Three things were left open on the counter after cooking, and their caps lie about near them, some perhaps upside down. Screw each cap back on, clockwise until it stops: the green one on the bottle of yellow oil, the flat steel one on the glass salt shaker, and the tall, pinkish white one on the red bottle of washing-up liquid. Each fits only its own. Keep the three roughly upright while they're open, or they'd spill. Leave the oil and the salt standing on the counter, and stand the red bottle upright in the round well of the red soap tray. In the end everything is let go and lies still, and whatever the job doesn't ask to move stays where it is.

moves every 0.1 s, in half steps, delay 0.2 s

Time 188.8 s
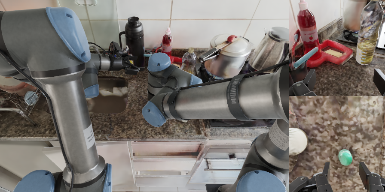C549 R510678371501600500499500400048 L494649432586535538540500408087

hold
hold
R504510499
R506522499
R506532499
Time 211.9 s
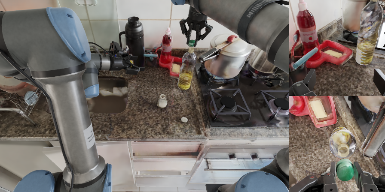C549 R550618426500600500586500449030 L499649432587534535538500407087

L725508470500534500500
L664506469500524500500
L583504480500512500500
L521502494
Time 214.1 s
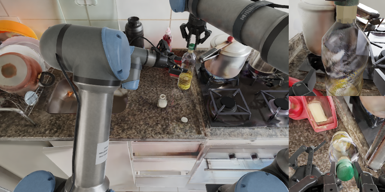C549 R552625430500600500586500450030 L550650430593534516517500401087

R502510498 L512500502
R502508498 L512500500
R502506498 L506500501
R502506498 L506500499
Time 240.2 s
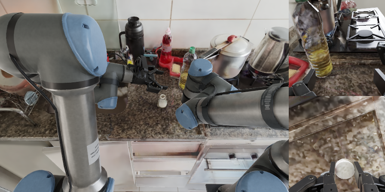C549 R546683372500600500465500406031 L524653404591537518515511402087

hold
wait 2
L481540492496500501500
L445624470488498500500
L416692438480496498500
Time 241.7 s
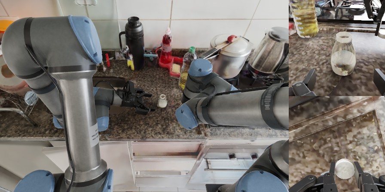C549 R546683372500600500466500406031 L511682394591538516517500401087

R378400604500436500490
R383400595500436500490
R417426564500454500490
R458464529500478500490
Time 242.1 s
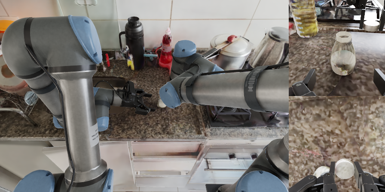C549 R527667388500600500500500400031 L511682394591538516517500401087

R489490506
hold
hold
hold
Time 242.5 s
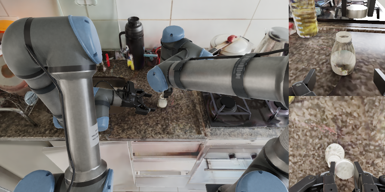C549 R522663391500600500509500400031 L511682394591538516517500401087

R488498508500494500490
R465498522500488500490
R456498531500484500490
R470500521500490500490
R491500506
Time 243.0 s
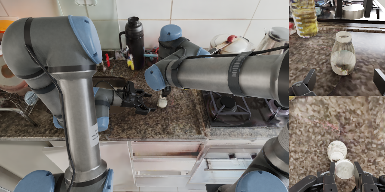C549 R517663394500600500515500401031 L511682394591538516517500401087

hold
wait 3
R510504502 L510502502
R518510503 L520502504
R518510503 L518502503
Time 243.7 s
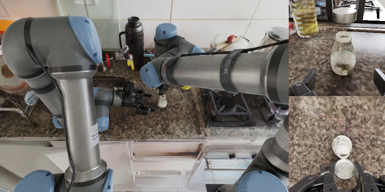C549 R516663395500600500517500401031 L511682394591538516517500401087

R512512502 L515502505
R510516502 L515502505
R512516502 L517502505
R508516501 L516502503
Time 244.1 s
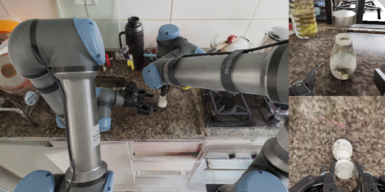C549 R519665395500600500517500401031 L515683395591538516517500401087

R504516501 L516502503
R502520498 L518502503
R502514500 L512502502
R502510500 L509502504
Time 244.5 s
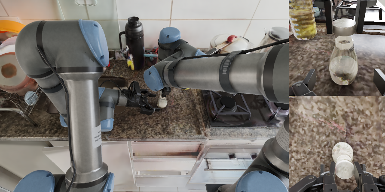C549 R520667396500600500517500401031 L518683395591538516517500401087

R502506500 L509502504
R502506500 L513500504
R502506500 L512500502
R502506500 L510500502
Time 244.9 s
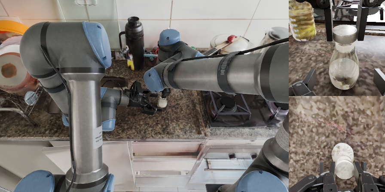C549 R520669396500600500517500401031 L519684396591538516517500401087

L506500501
L506500503
L506500503
R500504500 L508502503
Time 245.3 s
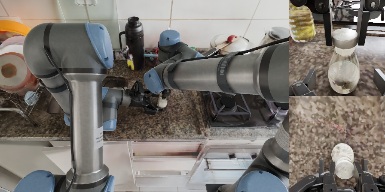C549 R520669396500600500517500401031 L521684396591538516517500401087

R500504500 L506500501
L506500501
R500502500 L506500501
L506500503
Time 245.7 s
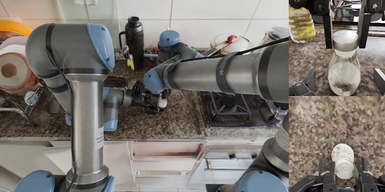C549 R520670396500600500517500401031 L522684396591538516517500401087

R500504500 L506500503
L506500503
L504500501
R500502500
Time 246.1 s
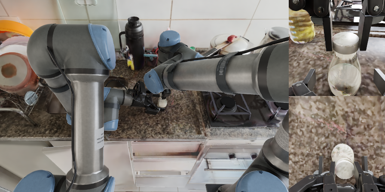C549 R520670396500600500517500401031 L523684396591538516517500401087

R500504500
R500504500
R500504500
R500506500
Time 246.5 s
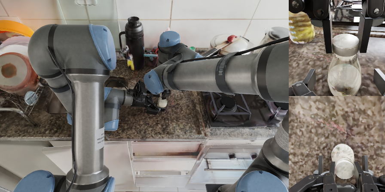C549 R520671396500600500517500401031 L523684396591538516517500401087

R500504500
hold
hold
hold
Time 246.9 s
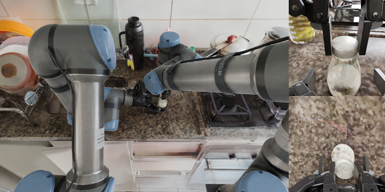C549 R520671396500600500517500401031 L523684396591538516517500401087

hold
L500500502500500500468
L500500502500500500468
L502500502500500500461
L502500500500500500476
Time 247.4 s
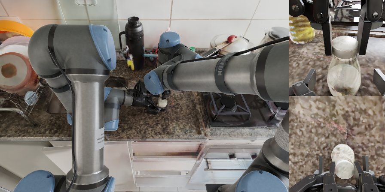C549 R520671396500600500517500401031 L523684396591538516517500401071

L502500500500500500460
L500500498500500500460
R500502498500522500490 L500500498500502500460
R500504498500544500490 L500500500500502500460
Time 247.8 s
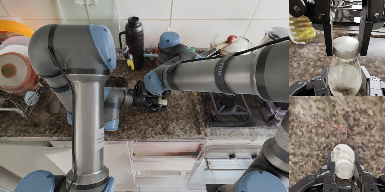C549 R520671396500600500517500401031 L523684396591538516517500401050

R500504498500560500490 L500500500
R500504498500560498490
R500504498498538498490
R500504498498516500490
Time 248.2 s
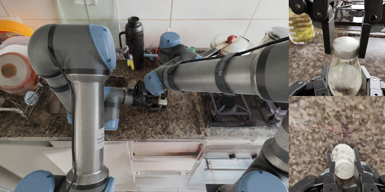C549 R520671396500600500486500401031 L523684396591538515516500401050

hold
hold
hold
hold
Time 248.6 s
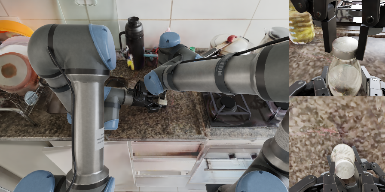C549 R520671396500600500479500402031 L523684396591538515516500401050

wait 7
R502504498500522498490
R502504498500544498490
R502504498500562498490
R500504498500562500490
R500504498500538500490
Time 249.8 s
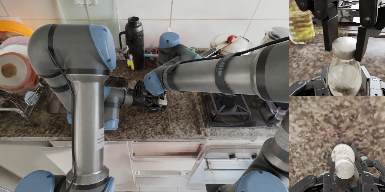C549 R520671396500600500458500409031 L523684396591538515516500401050

R500504498500516500490
R502504498
R502504498
R502504498
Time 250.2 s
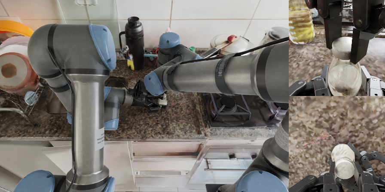C549 R520671396500600501444500417031 L523684396591538515516500401050

R500504498
R500504498
R502504498
R502504498
R502504498
R500504498
R500504498
R502504498
R502504498498522500490
R502504498498544500490
R502504498498560500490
R502504498498560498490
R500504498498538498490
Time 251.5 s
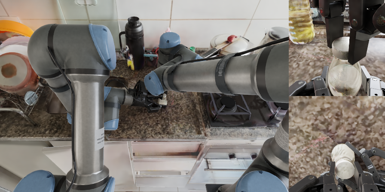C549 R520671396499600500427500431031 L523684396591538515516500401050

R500502498500516500490
hold
hold
hold
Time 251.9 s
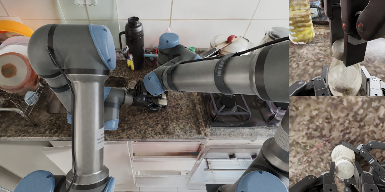C549 R520672396500600500417500444031 L523684396591538515516500401050

hold
R500502500
R500502500500516500490
R500502500500534500490
R500502498500546500490
R500502500498546500490
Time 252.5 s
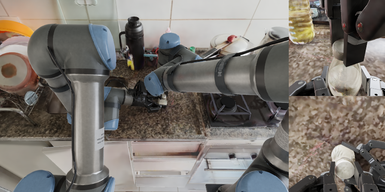C549 R520672396499600500412500452031 L523684396591538515516500401050

R500502500498544500490
R500500500498544500490
R500500500500528498490
R500500500500512498490
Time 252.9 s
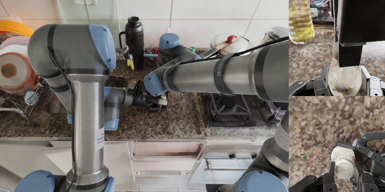C549 R520672396499600500402499479031 L523684396591538515516500401050

hold
hold
hold
R500500500500516500490
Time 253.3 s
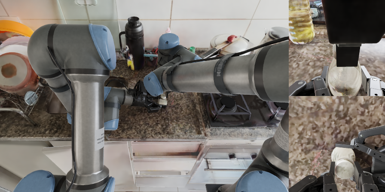C549 R520672396500600500401500484031 L523684396591538515516500401050

R500498500500532500490
R500500500500552500490
R500500500500560500490
R500498500500558500490
R500496500500550500490
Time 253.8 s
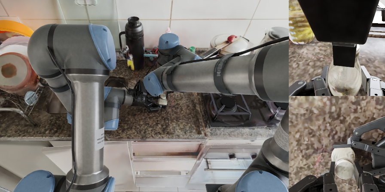C549 R520672396500600500401500510031 L523684396591538515516500401050

R500496500500560500490
R500498500500576500490
R500498500500588500490
R500498500500588500490
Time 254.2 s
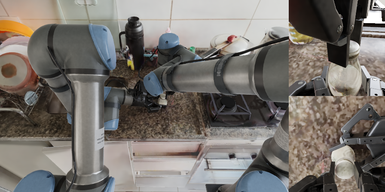C549 R520672396500600500412500548031 L523684396591538515516500401050

R500498500500556500490
R500498500500524500490
hold
hold
